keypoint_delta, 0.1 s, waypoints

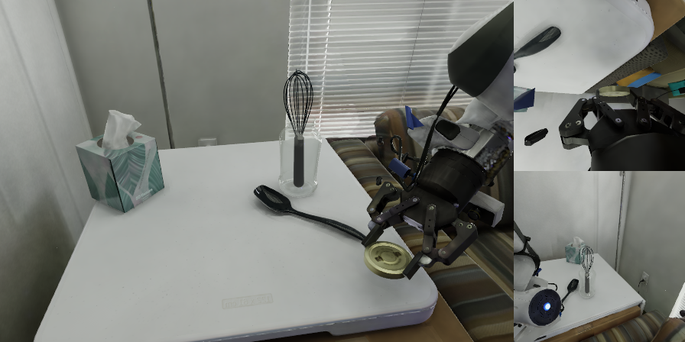R 179 351 354, -66 60 -45, 56 -1 -83, 65. Camera 432, -1 51 86, 100 1 0

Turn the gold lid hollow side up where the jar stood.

R500501499520498469476499534
